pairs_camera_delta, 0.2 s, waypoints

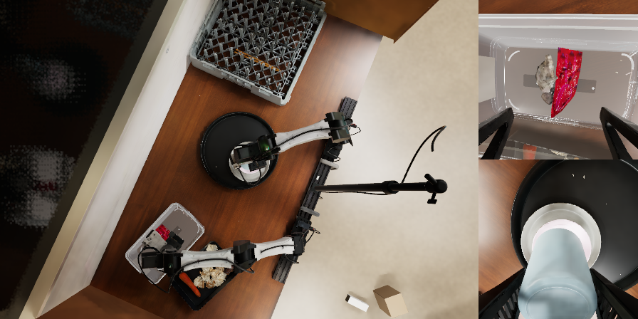R 46 -2 1361, -20 19 96, -31 -94 12, 64. L -307 358 1355, -31 0 95, 62 -76 20, 93. Camera 1511, 0 -9 -100

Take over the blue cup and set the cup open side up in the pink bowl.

R: position x=+8 y=+3 z=-18 rotation rx=-19.7 ry=-23.1 rz=-13.3 grip=-7 | L: position x=+83 y=-72 z=-52 rotation rx=+15.7 ry=+13.7 rz=-20.9 grip=+1
